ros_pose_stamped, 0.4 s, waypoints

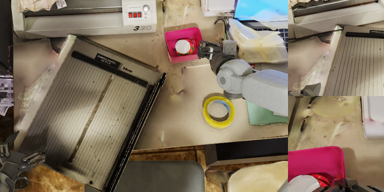R 642 -204 64, 66 20 -72, 15 -98 -14, 3. L 294 328 178, 79 -22 -58, -27 -96 0, 89. Camera 113 -1 1287, 26 0 -96, -1 -100 0
right_pose: {position: {x: 0.6420, y: -0.2040, z: 0.0639}, orientation: {x: -0.926, y: -0.043, z: -0.363, w: 0.092}}
right_gripper: {position: 0.0028}
left_pose: {position: {x: 0.2936, y: 0.3283, z: 0.1775}, orientation: {x: 0.879, y: -0.121, z: 0.457, w: 0.061}}
left_gripper: {position: 0.0894}

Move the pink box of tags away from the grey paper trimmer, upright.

right_pose: {position: {x: 0.7222, y: -0.1977, z: 0.0656}, orientation: {x: -0.925, y: -0.008, z: -0.372, w: 0.078}}
right_gripper: {position: 0.0000}
